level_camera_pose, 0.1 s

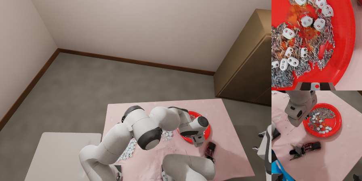R 642 829 227, -24 95 21, 66 0 75, 78. L 386 1128 362, 0 100 3, 27 3 -96, 10. Camera 1199, -2 82 57, 100 2 0
R660707307476595521566500575078 L597782340500600503527503404010

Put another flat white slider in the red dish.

L611786347500600500543500410007
